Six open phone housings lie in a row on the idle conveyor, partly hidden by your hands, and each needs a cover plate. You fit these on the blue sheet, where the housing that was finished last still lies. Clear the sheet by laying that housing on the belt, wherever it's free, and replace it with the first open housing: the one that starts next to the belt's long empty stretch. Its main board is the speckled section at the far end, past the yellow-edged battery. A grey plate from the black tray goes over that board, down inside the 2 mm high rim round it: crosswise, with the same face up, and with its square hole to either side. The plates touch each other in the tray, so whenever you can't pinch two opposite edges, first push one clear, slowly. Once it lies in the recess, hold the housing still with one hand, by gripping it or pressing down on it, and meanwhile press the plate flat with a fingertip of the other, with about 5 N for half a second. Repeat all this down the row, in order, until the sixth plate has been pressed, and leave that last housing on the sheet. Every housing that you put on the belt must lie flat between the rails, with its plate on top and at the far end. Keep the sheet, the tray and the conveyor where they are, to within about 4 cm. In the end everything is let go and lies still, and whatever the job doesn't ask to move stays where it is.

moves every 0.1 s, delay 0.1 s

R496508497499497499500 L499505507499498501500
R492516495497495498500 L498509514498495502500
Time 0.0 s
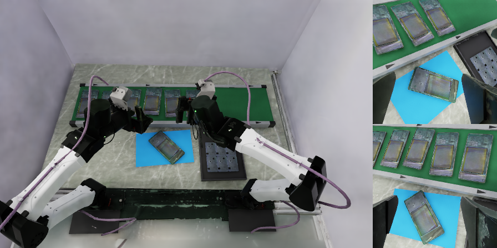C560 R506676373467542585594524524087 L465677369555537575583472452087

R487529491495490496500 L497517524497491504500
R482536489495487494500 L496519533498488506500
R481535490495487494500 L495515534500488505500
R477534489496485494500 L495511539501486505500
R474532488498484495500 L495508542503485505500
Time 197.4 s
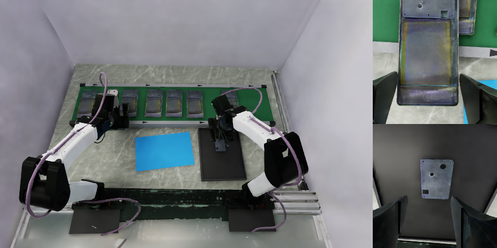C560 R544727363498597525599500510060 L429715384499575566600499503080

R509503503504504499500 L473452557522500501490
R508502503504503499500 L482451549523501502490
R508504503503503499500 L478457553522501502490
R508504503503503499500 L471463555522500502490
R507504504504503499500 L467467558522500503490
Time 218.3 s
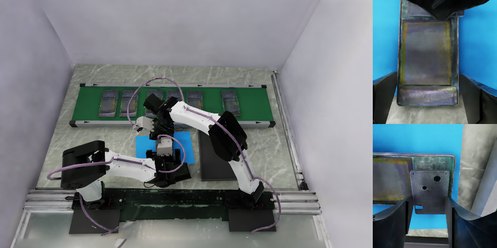C560 R485730368473596498493500600044 L484731346495559580600499507080

R490512502 L495513498
R490512503 L494513498
R491511503 L493513498499501503490
R493509502 L493513498499501503490
R494507502 L494511498
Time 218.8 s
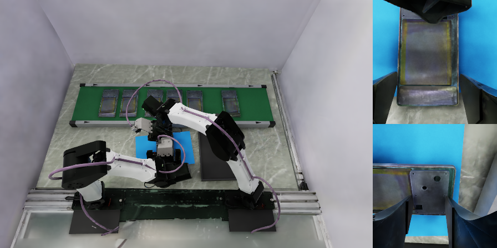C560 R483732368473596498493500600044 L483733346495559580600499507080

R494505502 L497507499
R495505502 L499503499
R495505502 L499503499
R496505502 L499503499
R498504501 L499502499
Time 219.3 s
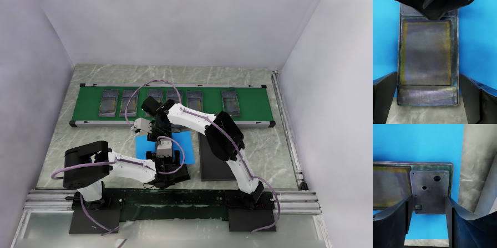C560 R482733368472596499493499600044 L483734346495559581600500507080

R500502501 L499502499
L499502499
L499502499
R502501499 L499502499
R502501499 L499502499
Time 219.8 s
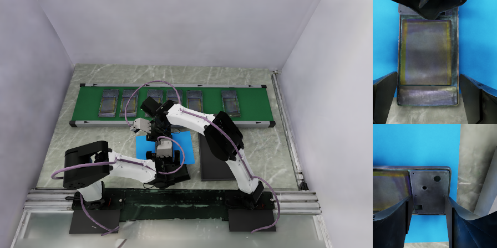C560 R482733369472596500494498600044 L483734346495559581600500507080

R502501499 L499502499
R502501499 L499502499
R502501499 L499502499
R502501499 L499502499
R502501499 L499502499
R503500499 L499501499
R505500500
R505500500
R504500500
R503498501
R502497501
R502497501
R502497501
R502497501
R502497501
R502497501
R502497501
R501497500
R500497500
R500497499
R500496500
R500495500
R500496500
R500496500
R500496500
R500496500
R500496500
R500496500
R499496500
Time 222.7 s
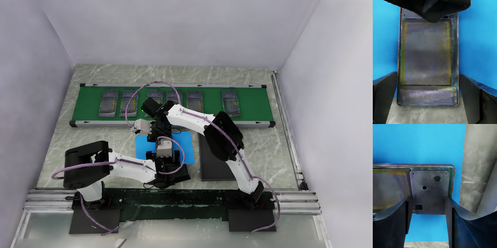C560 R483734368473596499494499600044 L483734346495559581600500507080

R498497501
R498498502
R498499502
R498500501
R498499501
R498499501
R498499501
R498499501
R498499501
R498499501
R498500501
R499499502
R500499503501501501500
R500499503
R500499503
R500499503
R500500502
hold
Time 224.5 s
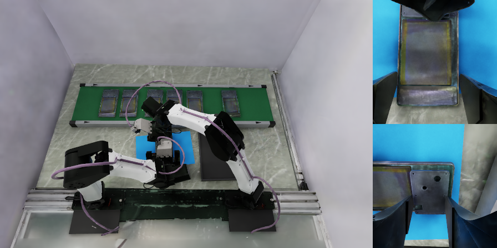C560 R483733369472596500494499600044 L483734346495559581600500507080

hold
hold
R502502499
R502503499
R503503499
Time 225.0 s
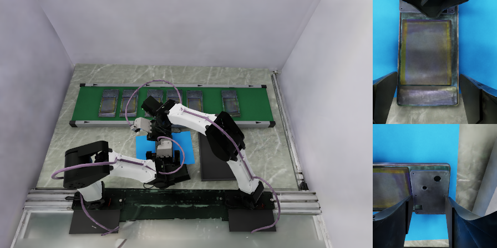C560 R482732369471596500494498600044 L483734346495559581600500507080

R503503498
R502503498
R501502499
hold
hold
R500500500500500500514
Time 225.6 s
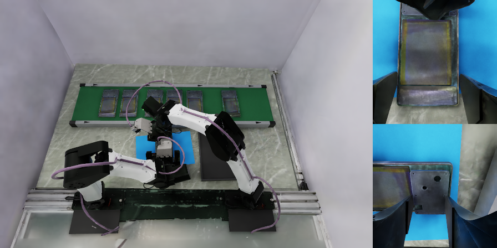C560 R483733369472596500494498600044 L483734346495559581600500507080

R500500500500500500514
R500500500500500500512
hold
hold
hold
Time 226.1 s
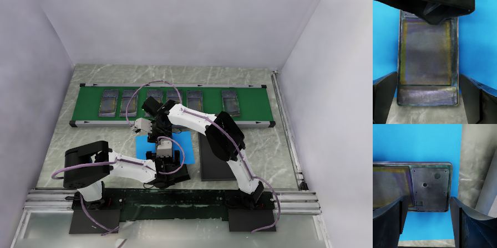C560 R483733369472596500494498600057 L483734346495559581600500507080

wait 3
R500496500
R500491500
R500488501
R500485501
R500485501
R499486502
R499488501500500501460
R499490501500500501460
R498490502500500501460
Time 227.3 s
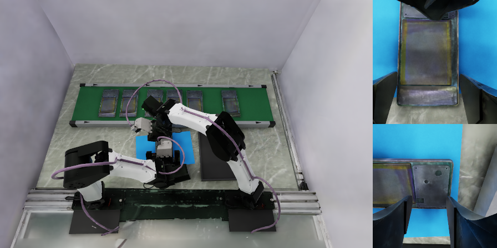C560 R483731368472596499494499600017 L483734346495559581600500507080

R498490502500500501481
R498491502500500501486
R499495500
R501499498
hold
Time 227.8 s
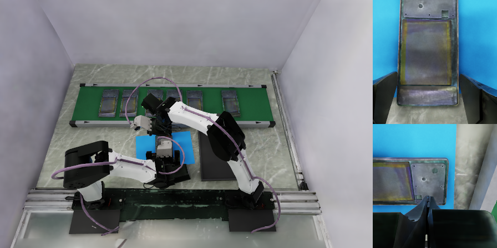C560 R483729369472596500495498600000 L483734346495559581600500507080

hold
R499505499
R499508500
R499512500
R499516500
R499516500
R500519499
